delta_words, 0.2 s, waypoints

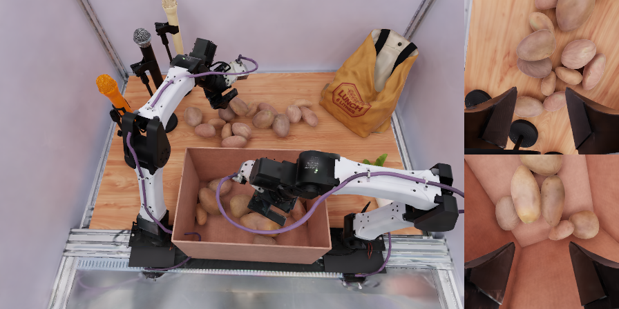R 86 747 250, -29 94 16, 43 -2 90, 80. L -75 772 651, 50 81 31, 30 17 -94, 69. Camera 947, -5 88 48, 100 5 0

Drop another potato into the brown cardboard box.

R left 1 tipaway 0 close 1 L left 40 down 75 near 13 tipnear 7 ccw 2 tipleft 9 close 1
